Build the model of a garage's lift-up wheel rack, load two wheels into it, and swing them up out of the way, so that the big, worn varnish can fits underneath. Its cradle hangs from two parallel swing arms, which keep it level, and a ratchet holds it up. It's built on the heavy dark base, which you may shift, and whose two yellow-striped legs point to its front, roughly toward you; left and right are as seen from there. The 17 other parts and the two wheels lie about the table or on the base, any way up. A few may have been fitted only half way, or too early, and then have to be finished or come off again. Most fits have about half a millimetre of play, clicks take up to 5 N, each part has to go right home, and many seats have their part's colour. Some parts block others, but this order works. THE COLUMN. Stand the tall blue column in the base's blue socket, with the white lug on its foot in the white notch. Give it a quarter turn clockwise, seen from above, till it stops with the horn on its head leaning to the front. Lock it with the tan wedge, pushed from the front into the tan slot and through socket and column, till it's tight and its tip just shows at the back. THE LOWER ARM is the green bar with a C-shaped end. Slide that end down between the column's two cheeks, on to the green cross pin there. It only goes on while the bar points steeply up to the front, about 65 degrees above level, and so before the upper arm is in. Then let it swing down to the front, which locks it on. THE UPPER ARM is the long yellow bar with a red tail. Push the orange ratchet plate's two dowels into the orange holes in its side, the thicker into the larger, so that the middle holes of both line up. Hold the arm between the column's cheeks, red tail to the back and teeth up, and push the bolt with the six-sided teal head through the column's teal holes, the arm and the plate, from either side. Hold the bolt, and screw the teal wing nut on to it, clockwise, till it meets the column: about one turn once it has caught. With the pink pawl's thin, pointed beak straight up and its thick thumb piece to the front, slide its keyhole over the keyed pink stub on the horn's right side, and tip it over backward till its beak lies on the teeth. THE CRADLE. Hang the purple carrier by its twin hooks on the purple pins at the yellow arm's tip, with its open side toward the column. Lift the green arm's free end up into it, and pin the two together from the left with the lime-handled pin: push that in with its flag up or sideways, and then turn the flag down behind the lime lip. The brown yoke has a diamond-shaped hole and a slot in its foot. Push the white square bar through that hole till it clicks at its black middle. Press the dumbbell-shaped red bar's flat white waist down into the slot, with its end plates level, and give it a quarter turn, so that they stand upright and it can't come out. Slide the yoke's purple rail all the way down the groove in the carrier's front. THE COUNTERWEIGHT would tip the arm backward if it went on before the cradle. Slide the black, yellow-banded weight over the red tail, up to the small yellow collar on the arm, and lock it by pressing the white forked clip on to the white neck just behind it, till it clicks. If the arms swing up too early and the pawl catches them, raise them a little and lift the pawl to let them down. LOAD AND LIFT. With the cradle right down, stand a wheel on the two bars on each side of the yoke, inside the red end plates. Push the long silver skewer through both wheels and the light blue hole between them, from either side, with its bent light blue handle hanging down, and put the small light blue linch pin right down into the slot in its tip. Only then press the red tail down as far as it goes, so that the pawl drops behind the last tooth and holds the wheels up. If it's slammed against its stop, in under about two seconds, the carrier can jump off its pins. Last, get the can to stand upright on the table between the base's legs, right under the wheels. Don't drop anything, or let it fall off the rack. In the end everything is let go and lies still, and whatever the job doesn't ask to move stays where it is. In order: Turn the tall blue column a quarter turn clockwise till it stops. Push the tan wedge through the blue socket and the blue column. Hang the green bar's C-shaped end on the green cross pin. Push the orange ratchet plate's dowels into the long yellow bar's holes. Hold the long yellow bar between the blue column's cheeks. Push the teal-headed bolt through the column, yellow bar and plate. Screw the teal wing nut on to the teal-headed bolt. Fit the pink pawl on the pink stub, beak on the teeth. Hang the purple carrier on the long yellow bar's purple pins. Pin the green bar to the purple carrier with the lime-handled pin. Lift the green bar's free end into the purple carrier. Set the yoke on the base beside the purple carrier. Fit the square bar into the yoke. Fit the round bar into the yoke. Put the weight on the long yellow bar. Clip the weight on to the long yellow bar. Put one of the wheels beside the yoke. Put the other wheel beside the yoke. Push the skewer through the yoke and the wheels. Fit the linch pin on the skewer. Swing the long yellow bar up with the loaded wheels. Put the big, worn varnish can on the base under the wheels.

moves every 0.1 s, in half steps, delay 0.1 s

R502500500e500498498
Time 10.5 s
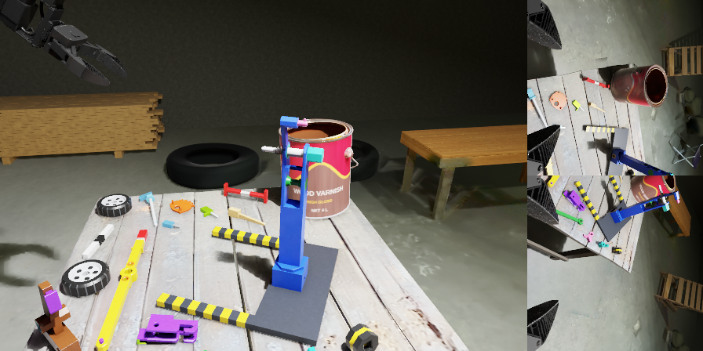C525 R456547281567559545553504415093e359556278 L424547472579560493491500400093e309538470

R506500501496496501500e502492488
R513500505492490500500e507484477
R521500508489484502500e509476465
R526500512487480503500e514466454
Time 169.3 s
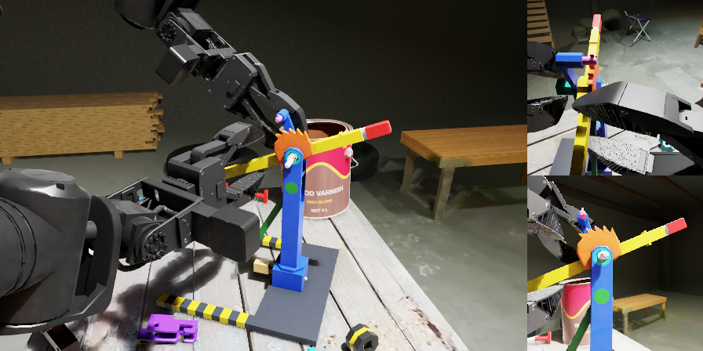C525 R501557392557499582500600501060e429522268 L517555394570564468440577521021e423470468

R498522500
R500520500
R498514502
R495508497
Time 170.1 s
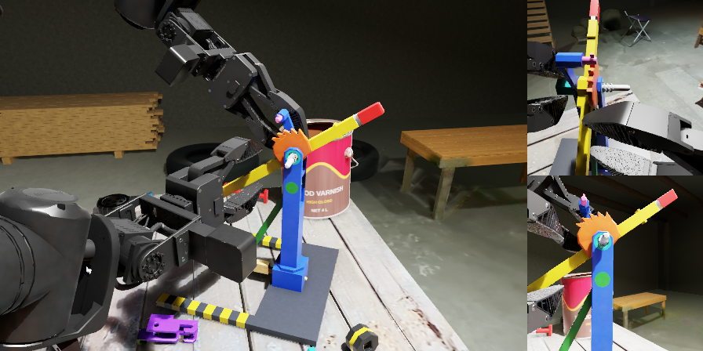C525 R500561391557499582500600501060e428523268 L517555394570564468440577521021e423470468

R491500492
R493500492
R493500492
R493500494
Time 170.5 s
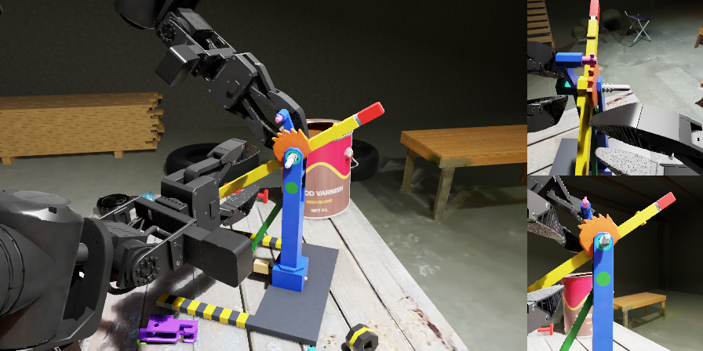C525 R499562389557499582500600501060e427523267 L517555394570564468440577521021e423470468

R493500494
R493500496
R493500496
R495500497
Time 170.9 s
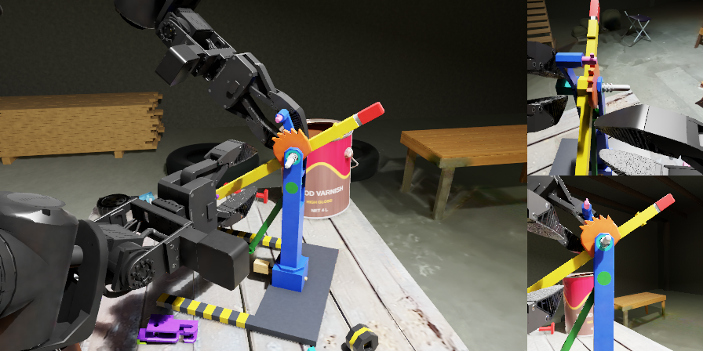C525 R498562388557499582500600501060e426522266 L517555394570564468440577521021e423470468

R495500495
R495500495
R495500497
R495500497
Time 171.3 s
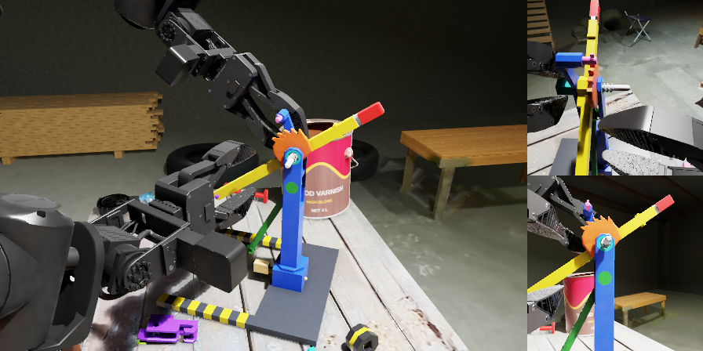C525 R498562387557499582500600501060e425522266 L517555394570564468440577521021e423470468

R493500496
R493500494
R495500495
R496500497
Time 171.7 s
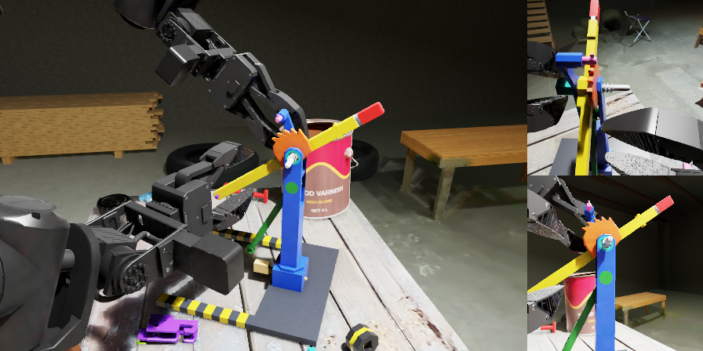C525 R497562386557499582500600501060e425522265 L517555394570564468440577521021e423470468

hold
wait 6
R500502502496498501500e502494498
R501510506483490503500e509480498
R507516508467480501500e515460497
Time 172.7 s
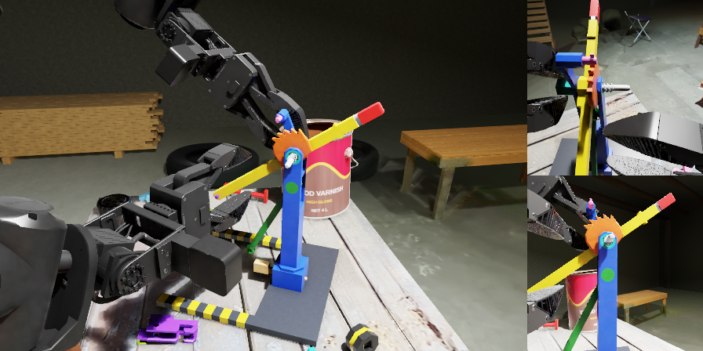C525 R496563387555502583498600498060e425520265 L517555394570564468440577521021e423470468

R518524494453476498500e519444498
R527530469442476496500e519432496
R533532442436480495500e513426495
R542524415434484492500e506428493
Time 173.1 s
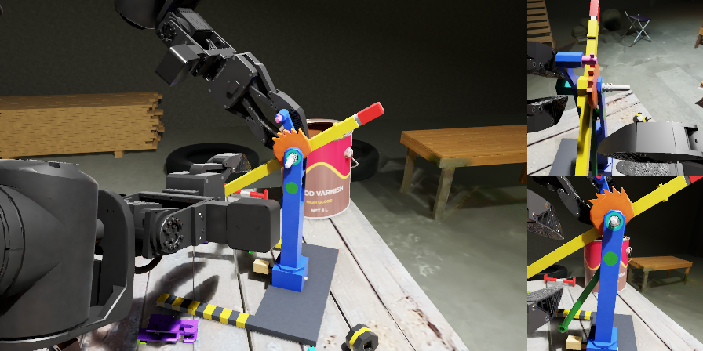C525 R496571384540533585500593463060e428510264 L517555394570564468440577521021e423470468

R543516401440490493500e500438492
R542504407453496492500e495450493
R530498435469498493500e497468495
R516496471486500497500e498486498
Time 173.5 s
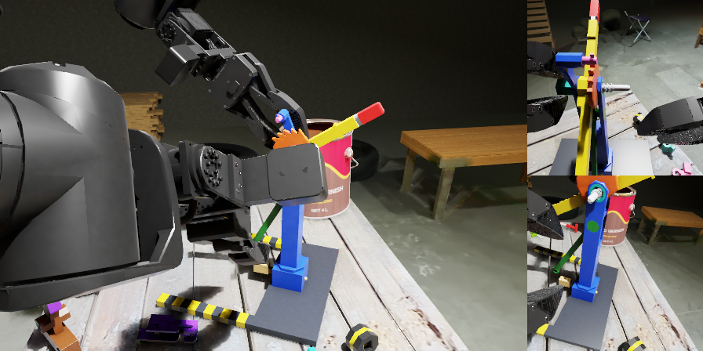C525 R502575369535561571507574433060e428499262 L517555394570564468440577521021e423470468

R508496491
R503498496
R503498496
R502498498
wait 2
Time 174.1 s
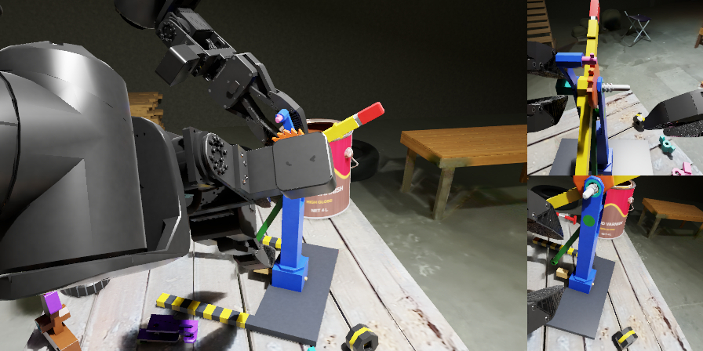C525 R503575365536564568508570429060e428498262 L517555394570564468440577521021e423470468

R501520494489496502500e512500511
R502574480464488505500e540498535
R512626453436476505500e571498568
R520646425415470505500e584502595
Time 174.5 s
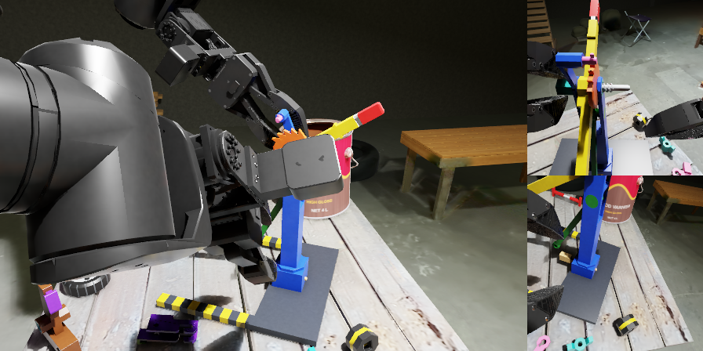C525 R503584362530576557511556418060e433497267 L517555394570564468440577521021e423470468

R537624403410472501500e580506607
R541582413421476498500e563506599
R533540442450484496500e539504567
R515516477480494498500e515502528
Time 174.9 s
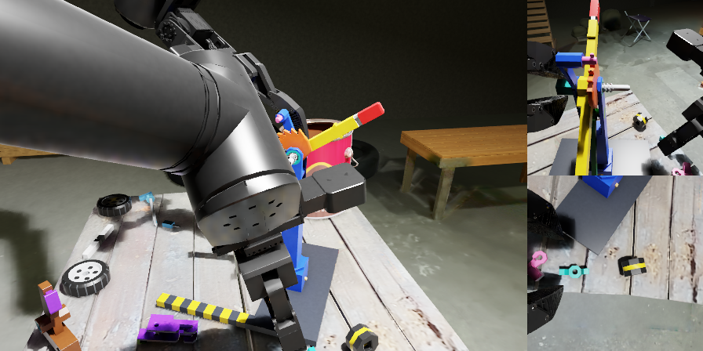C525 R509605345524597512528505404060e447498285 L517555394570564468440577521021e423470468

R504506491
R500504498
R498504500
R498504500
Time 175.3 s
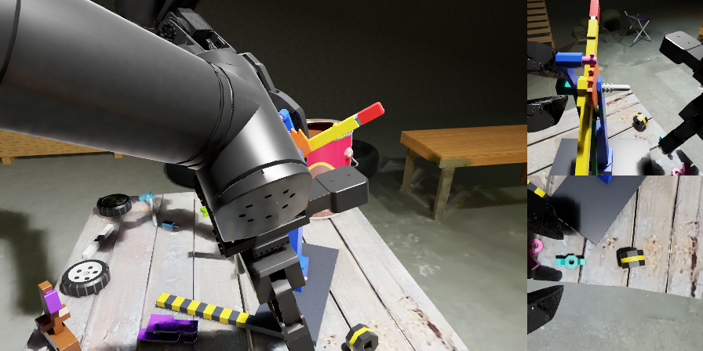C525 R511606343524597507530499404060e448498288 L517555394570564468440577521021e423470468

hold
hold
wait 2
R502508500500500500478
R504514501500500500478
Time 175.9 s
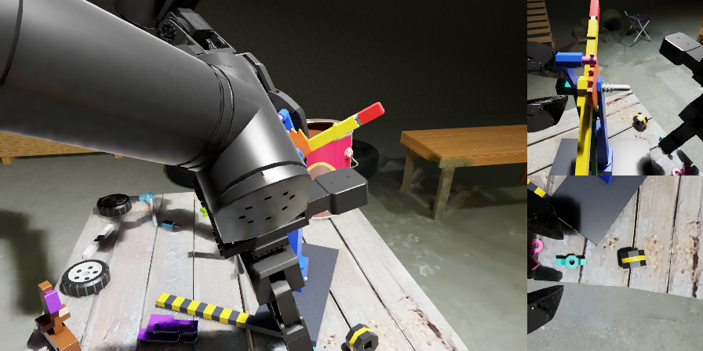C525 R511607343524597506530499404058e448498288 L517555394570564468440577521021e423470468

R504518503500500500483
R504512501500500500493
R504510501
R504512501
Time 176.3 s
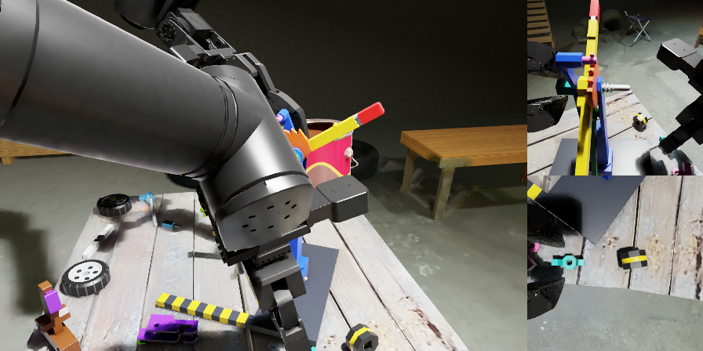C525 R511609343524597506530499404039e449500290 L517555394570564468440577521021e423470468

R504514503
R504512503
R504508501
R502508500
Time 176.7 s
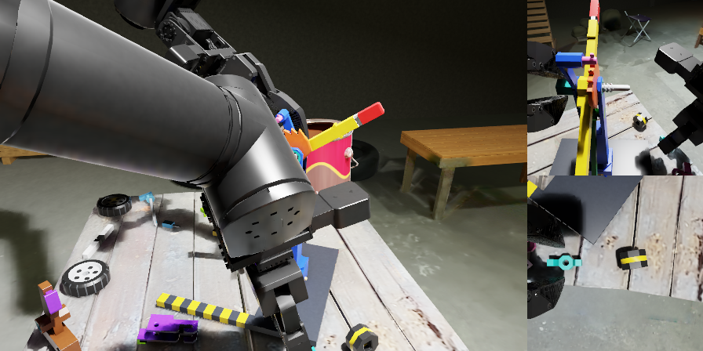C525 R512612344524597506530499405038e449501291 L517555394570564468440577521021e423470468

R502508500
R502508500
R504508501
R504506501
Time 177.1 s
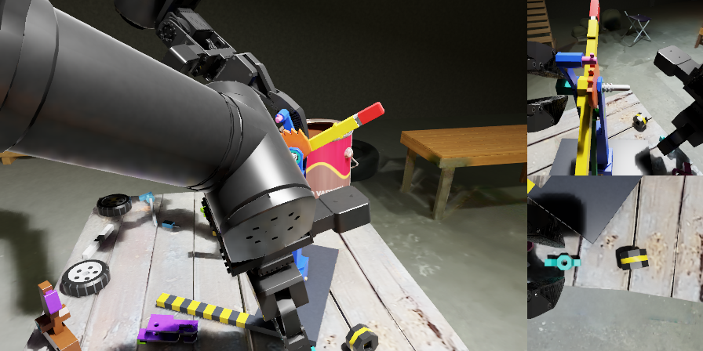C525 R512613344524597506530499404038e450502292 L517555394570564468440577521021e423470468

R502506500
R502506500
R502506500
R502504500
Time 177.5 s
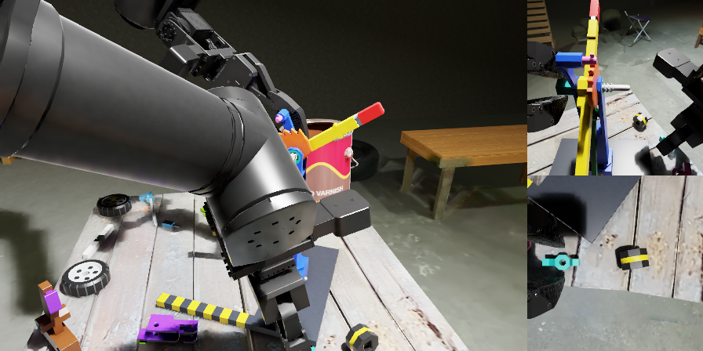C525 R512614344524597506530499404038e450502292 L517555394570564468440577521021e423470468

R502504500
R502504500
R502506500
R504506501
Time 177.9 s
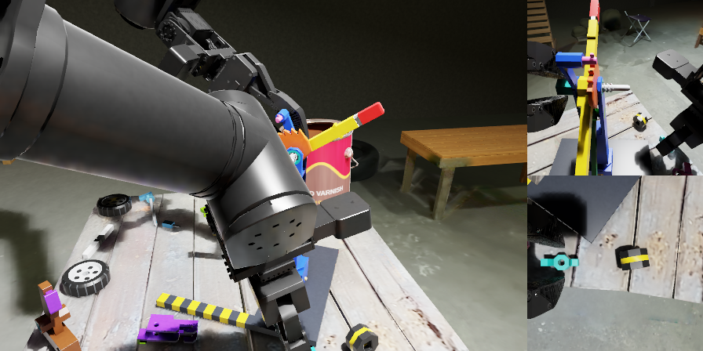C525 R513615344524597506530499404038e450503293 L517555394570564468440577521021e423470468

R502506500
R502504500
R502504500
R502504500
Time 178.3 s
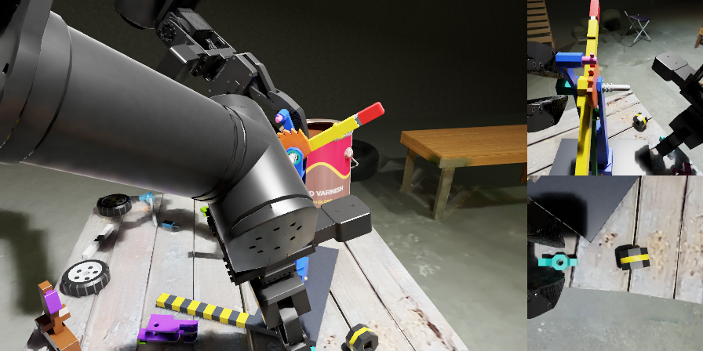C525 R513616344524597506530499404038e450503293 L517555394570564468440577521021e423470468

R502502500
hold
hold
hold
R502500500500500500462
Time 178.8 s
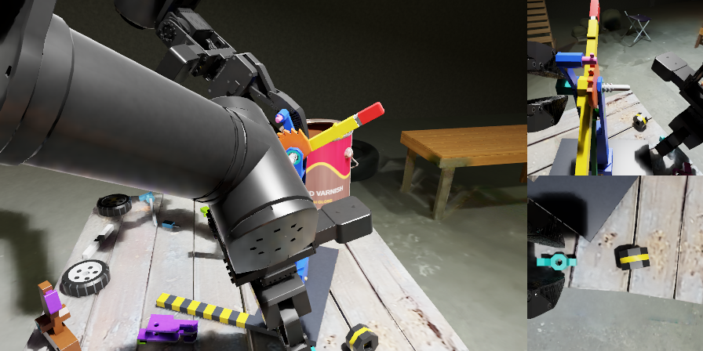C525 R513617344524597506530499404038e450503294 L517555394570564468440577521021e423470468

R500500500500502500462
R500500500500500500471
R498500502500500500481
R498500500500500500481
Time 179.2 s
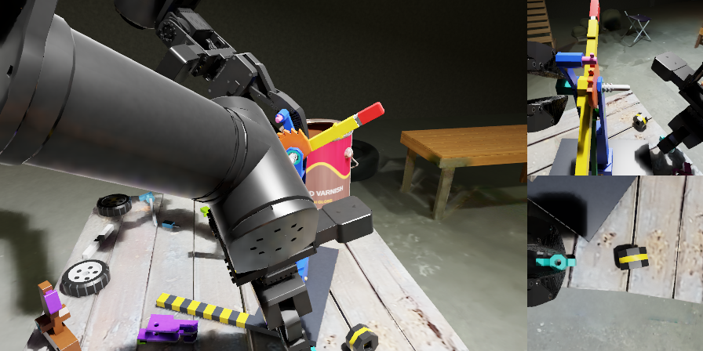C525 R513617344524597506529499404020e450503294 L517555394570564468440577521021e423470468

R500500500500500500481
R500488500
R498476500
R502442500
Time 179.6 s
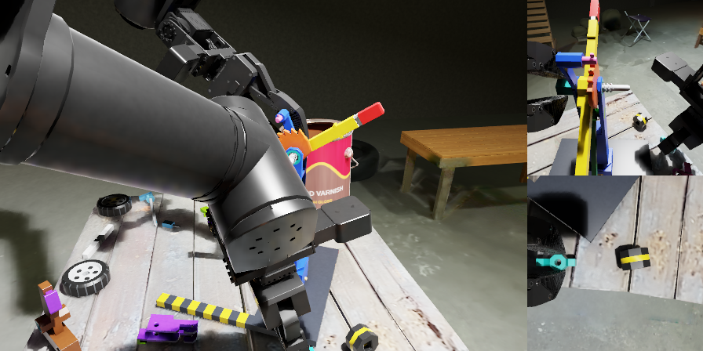C525 R512616344523597506530499404020e450503293 L517555394570564468440577521021e423470468

R505412503
R511434504
R509472504
hold
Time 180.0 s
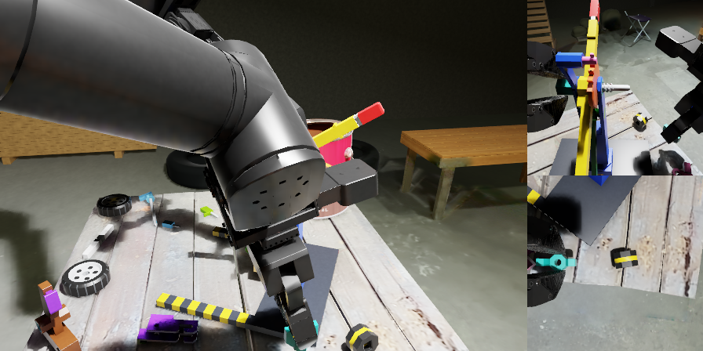C525 R513605344524597506529499404020e449497290 L517555394570564468440577521021e423470468

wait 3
Re500500502
R505500497498498498490e500500502
R511500494497496495490e500500500
R518500494497494493490e500500500
R522502492496492491490e500500500
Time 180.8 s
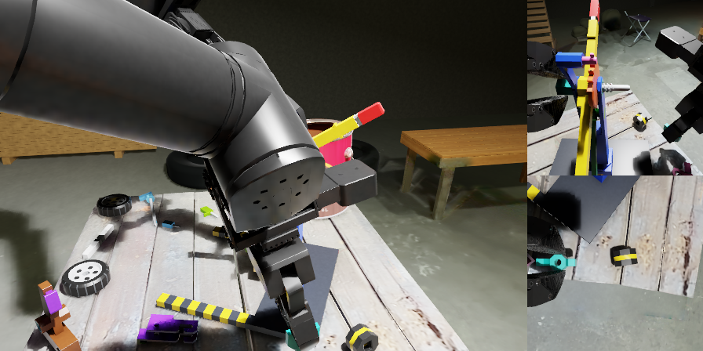C525 R514605343526597505531497405020e449497290 L517555394570564468440577521021e423470468

R525502489494490489490e500498500
R527502489495486487490e498498498
R531500490493484484490e498498498
R537496489493482484490e498500498
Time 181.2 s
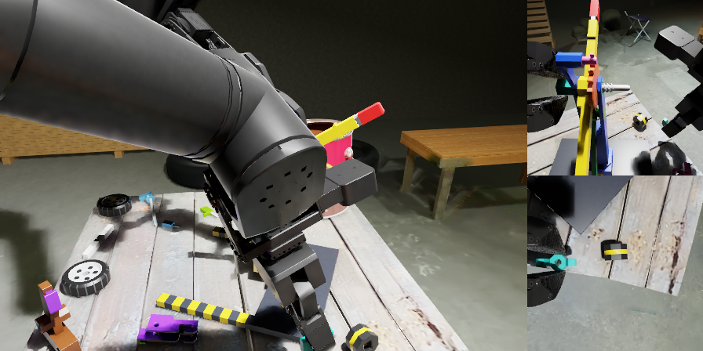C525 R518605341532595504538492408020e449497290 L517555394570564468440577521021e423470468

R537496489493480484490e498500498
R539496490492478482490e498500498
R539494492490476479490e498500498
R539490498490474479490e498500498
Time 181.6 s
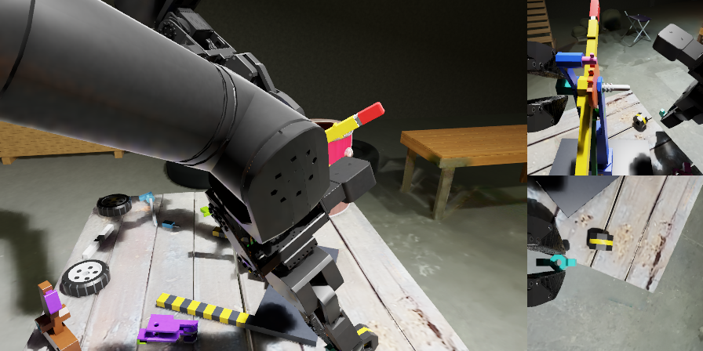C525 R527605338545589504550479416020e449497290 L517555394570564468440577521021e423470468

R538488502490470481490e498500498
R538488506488468481490e498500498
R535486509488466481490e498500498
R529486516488464481490e499498496
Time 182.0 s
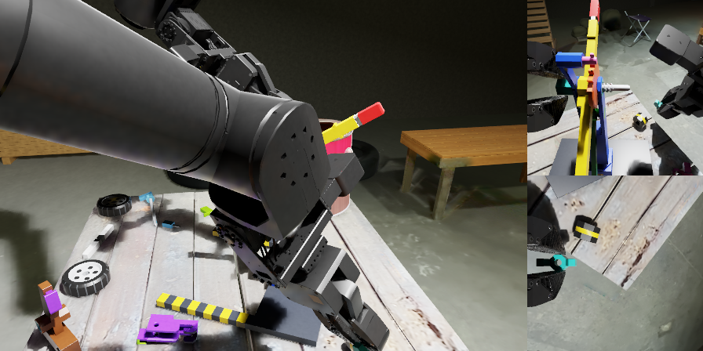C525 R535602339556583508563465431020e449497289 L517555394570564468440577521021e423470468

R525486518486462481490e497498495
R520486523485460483490e499498496
R513486525483458484490e497500495
R508488528481456484490e497500495
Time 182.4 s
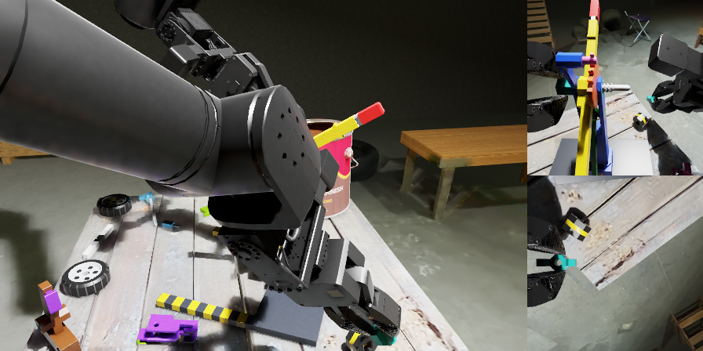C525 R540599343562576517574449455020e448497288 L517555394570564468440577521021e423470468

R501490533482456486490e499498496
R493496533480454488490e499498496
R489496530478454487490e497498495
R483500531476454487490e497500495
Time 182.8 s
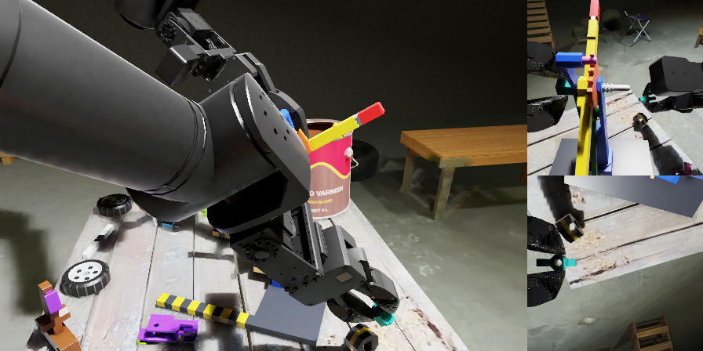C525 R540598349563573527577437489020e448497287 L517555394570564468440577521021e423470468

R478504528476454489490e497500495
R472508525473454490490e499498496
R470510518471456490490e497498495
R468512518471456490490e497500495
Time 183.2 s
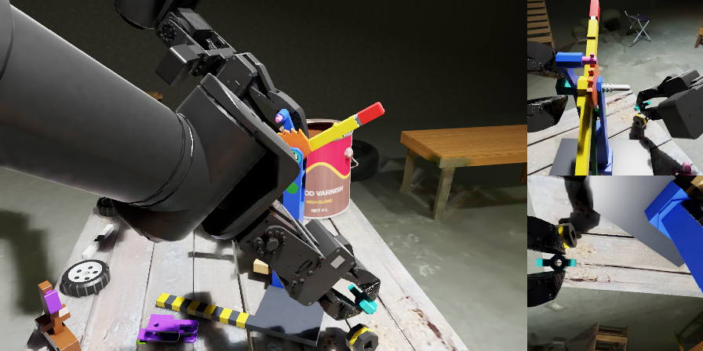C525 R536599355559574534569433526020e447497286 L517555394570564468440577521021e423470468

R467516513471456490490e497500495
R466518505470458489490e499498496
R465518499468460489490e499498496
R468518497470462489490e499498496
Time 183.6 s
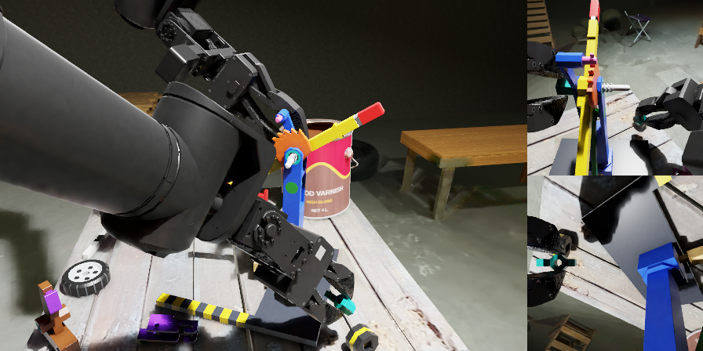C525 R529602357554577535551438560020e447497286 L517555394570564468440577521021e423470468

R471518494470464489490e499500496
R474516488470464489490e499500496
R476514489470466489490e499500496
R481514484470470488490e498500498
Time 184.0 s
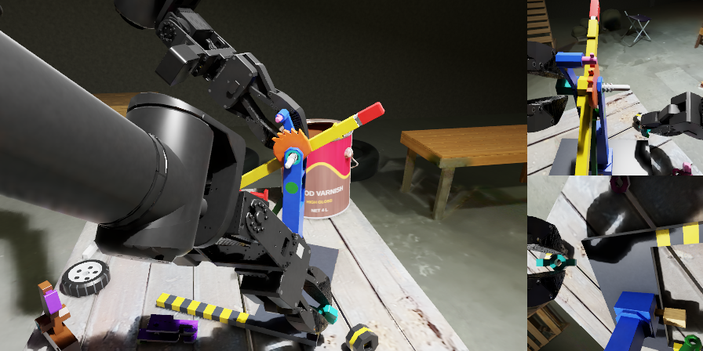C525 R523606355551580531527451583020e446497285 L517555394570564468440577521021e423470468

R483512484472472488490e498500498
R485512483471474490490e498500498
R491506484474476488490e498498498
R493504486478476487490e498498498
